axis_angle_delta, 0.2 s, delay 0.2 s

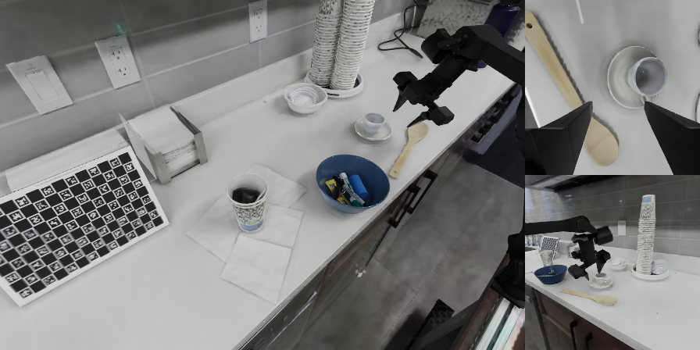R 432 -172 91, 29 18 -94, 94 -21 26, 60. Camera 177 588 563, 52 -45 -73, -65 -76 0

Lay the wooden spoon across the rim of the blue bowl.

position: -4.9 -1.1 -1.0; rotation: -0.29 0.25 0.92 25.9; gripper: 4.6
